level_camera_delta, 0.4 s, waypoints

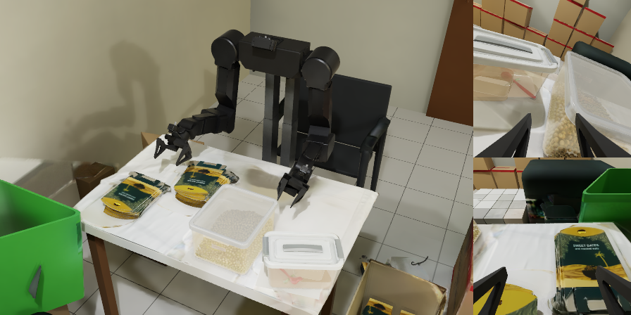R -270 1094 1587, -45 37 -81, -88 -1 48, 99. L 173 1119 1364, -42 16 -89, -87 -36 34, 49. Camera 1263, 0 56 83, 100 0 0

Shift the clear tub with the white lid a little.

R501500498 L505510473506485534501
